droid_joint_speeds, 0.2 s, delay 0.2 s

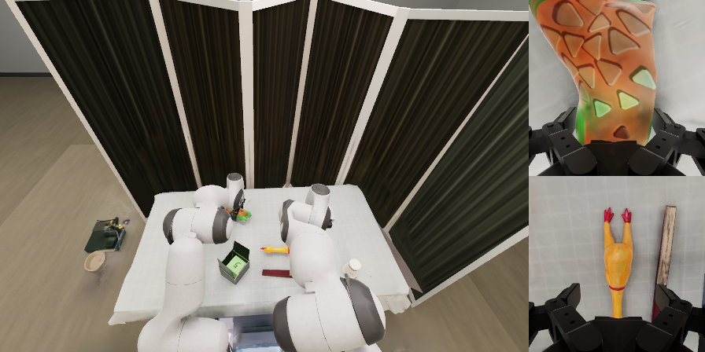R joints -60 -29 69 -143 34 127 29, 438 -178 201, 0 0 -100, -100 0 0, 85. L joints -1 43 -6 -99 6 141 -125, 663 178 14, 0 0 -100, 94 -34 0, 85. Camera -107 33 1150, 70 0 -72, 2 -100 3

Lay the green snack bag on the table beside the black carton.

[0.00, 0.00, 0.00, 0.00, 0.00, 0.00, 0.00, 0.00, 0.00, 0.00, 0.00, 0.00, 0.00, 0.00, 0.00, 0.01]
